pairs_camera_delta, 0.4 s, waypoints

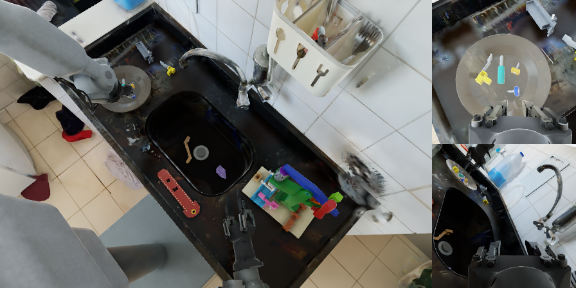R 50 149 742, -15 -85 50, 58 -48 -65, 46. L -329 -180 962, -7 -7 100, 99 -16 5, 28. Camera 1080, 0 -34 -94

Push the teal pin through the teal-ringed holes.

R: position x=+0 y=+0 z=+0 rotation rx=+0.0 ry=+0.1 rz=+0.1 grip=+1 | L: position x=-34 y=-26 z=+39 rotation rx=+1.1 ry=-0.9 rz=+0.4 grip=+1
